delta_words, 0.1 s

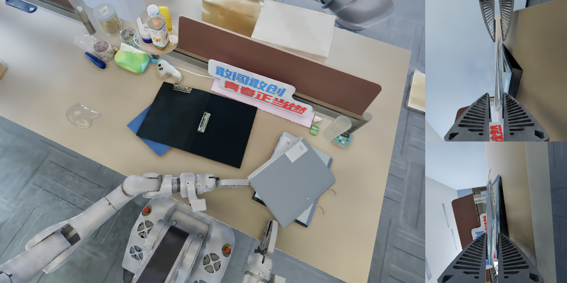R 224 902 12, 39 9 91, -20 98 -1, 22. L 118 870 161, 99 14 6, -15 99 4, 28. Base. Camera 949, 0 93 36, 100 0 0

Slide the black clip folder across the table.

R left 5 up 4 near 15 open 1 L left 19 up 4 near 2 tipnear 6 ccw 1 tipright 2 open 1 B500500500
